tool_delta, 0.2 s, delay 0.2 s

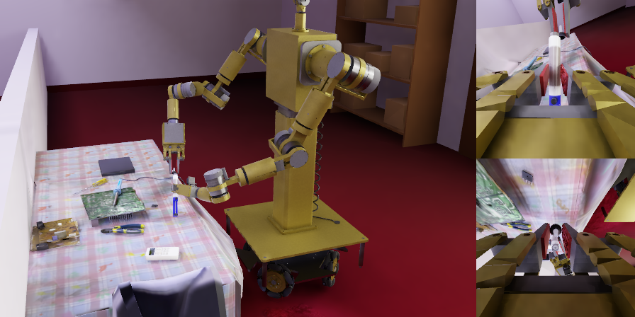R -265 744 1898, 5 82 -57, 97 10 22, 19. L -242 781 1793, -53 26 81, 83 36 43, 18. Base. Camera 907, 0 34 94, 100 0 0

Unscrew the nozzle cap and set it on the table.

R523499503498513500481 L500500500500500500482 B500500500
